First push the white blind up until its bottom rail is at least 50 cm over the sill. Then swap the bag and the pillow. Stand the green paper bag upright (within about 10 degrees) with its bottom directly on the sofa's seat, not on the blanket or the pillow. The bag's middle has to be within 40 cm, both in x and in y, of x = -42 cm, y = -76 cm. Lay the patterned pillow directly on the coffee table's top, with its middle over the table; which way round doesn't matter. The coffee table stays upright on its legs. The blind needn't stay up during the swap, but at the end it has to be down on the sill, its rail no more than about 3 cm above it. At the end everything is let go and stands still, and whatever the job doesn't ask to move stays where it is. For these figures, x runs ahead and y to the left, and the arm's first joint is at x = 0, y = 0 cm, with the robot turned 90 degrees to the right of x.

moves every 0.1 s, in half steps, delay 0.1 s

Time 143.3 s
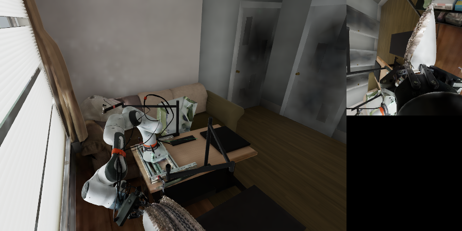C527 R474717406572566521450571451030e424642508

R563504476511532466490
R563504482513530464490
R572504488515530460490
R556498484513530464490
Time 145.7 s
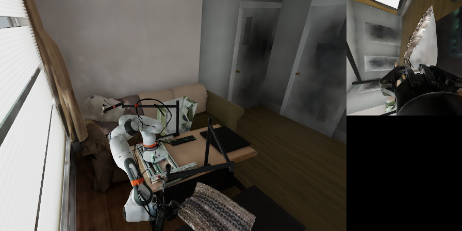C527 R518756434591529528477595477030e421660501

R498556450512520490490
R500548450512520490490
R500542450512518490490
R502536452512518490490
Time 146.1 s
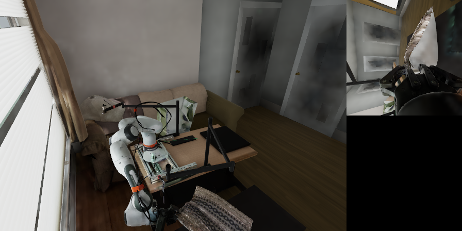C527 R518765434592529528477595477030e421667499

R502530452510518492490
R503522454510518492490
R501516454512518492490
R501514456512518492490
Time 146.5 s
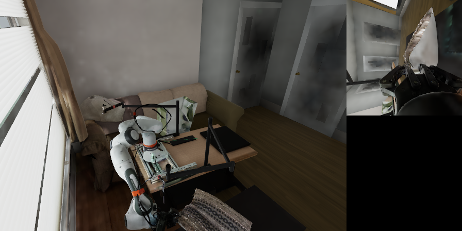C527 R518770433592529528478595477030e422672498

R501520458512518492490
R503526458512518494490
R505530460512518494490
R507530460512518494490
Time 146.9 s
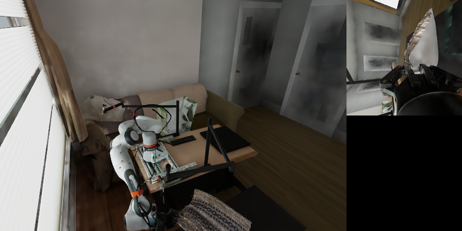C527 R517771433592528528478595477030e422673497

R509528462512518496490
R511526462512518496490
R511526464512518496490
R511526464512518496490
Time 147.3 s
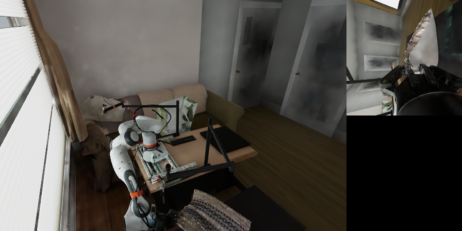C527 R517772432592527528479595477030e422674497

R513526464512518496490
R513526466512518496490
R513524466512518496490
R513524466512518496490
R513524466514518496540
R513524466514518498540
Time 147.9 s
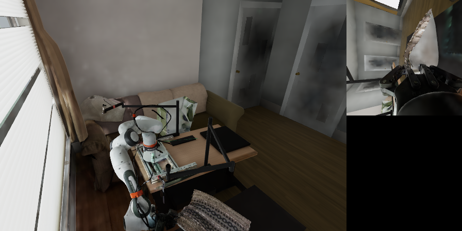C527 R517772432592527528479595476030e422674497

R513524466514518498540
R509524466512520498540
R505524468512518500540
R499518474508514502531
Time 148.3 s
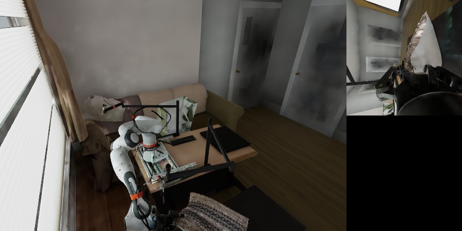C527 R519774430594524525480596480067e422677497

R495508482506508502522
R494500490502504502512
R494496494
R494496500
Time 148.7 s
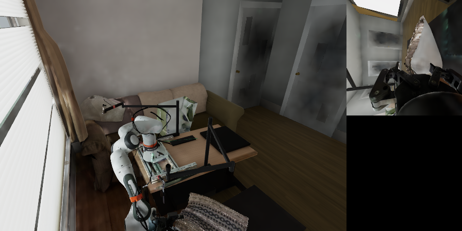C527 R519775427595523522480597484089e422680497

R494498504
R494498506
R494498508
R496498508
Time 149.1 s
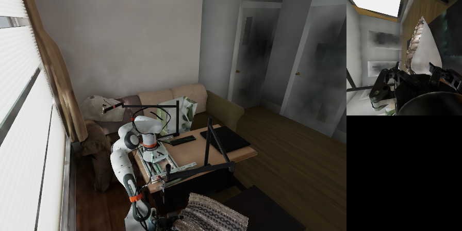C527 R519775427595523521480597484089e422680497

R498498508
R498498510
R498498510
R498498508
R470488507
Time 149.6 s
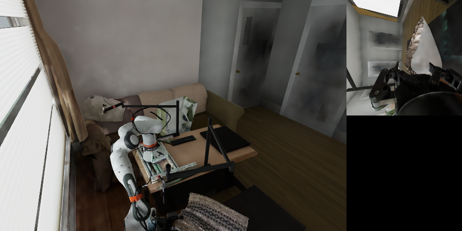C527 R519775427595523521480597484089e421680497

R442476504
R442476504
R428468506
R422464510
